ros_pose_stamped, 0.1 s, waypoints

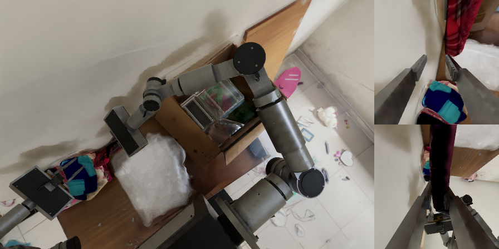R 424 28 381, 11 72 -69, -99 5 -10, 15. L 443 157 394, 28 -66 -69, -95 -11 -29, 35. Camera 208 -180 1114, 14 -10 -98, -62 -79 0
right_pose: {position: {x: 0.4242, y: 0.0278, z: 0.3814}, orientation: {x: -0.647, y: 0.651, z: 0.237, w: 0.318}}
right_gripper: {position: 0.0152}
left_pose: {position: {x: 0.4433, y: 0.1567, z: 0.3939}, orientation: {x: 0.648, y: -0.653, z: 0.364, w: 0.146}}
left_gripper: {position: 0.0347}

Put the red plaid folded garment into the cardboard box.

right_pose: {position: {x: 0.4037, y: -0.0350, z: 0.4527}, orientation: {x: -0.681, y: 0.598, z: 0.231, w: 0.355}}
right_gripper: {position: 0.0000}
left_pose: {position: {x: 0.4425, y: 0.1983, z: 0.3796}, orientation: {x: 0.649, y: -0.668, z: 0.343, w: 0.122}}
left_gripper: {position: 0.0508}
